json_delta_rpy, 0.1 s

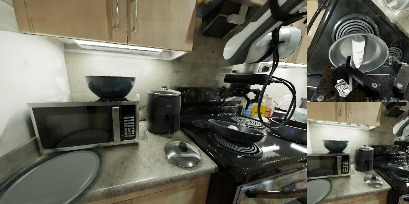R 517 -160 213, 12 -18 -98, 91 41 4, 87. Camera 264 424 335, 88 -43 -21, -43 -90 3

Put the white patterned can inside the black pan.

{"arm": {"position": {"x": -0.3, "y": 0.9, "z": 4.6}, "grip": 1.00}}
